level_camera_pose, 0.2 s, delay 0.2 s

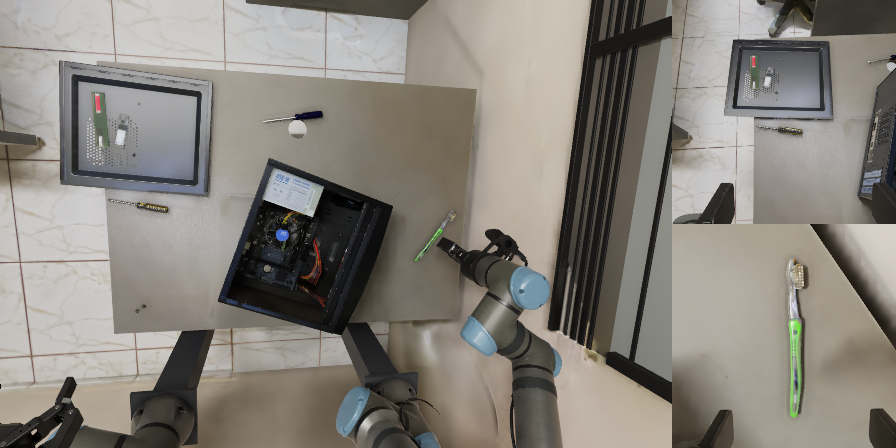R 485 918 -251, -1 100 0, 79 0 -62, 88. L -320 530 -296, 4 88 47, 100 -1 -7, 88. Camera 1058, 18 97 -17, 98 -18 0
R621729187499600500579500438088 L420632176504588547600499493088

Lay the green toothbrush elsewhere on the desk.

R622739188499600500579500438046
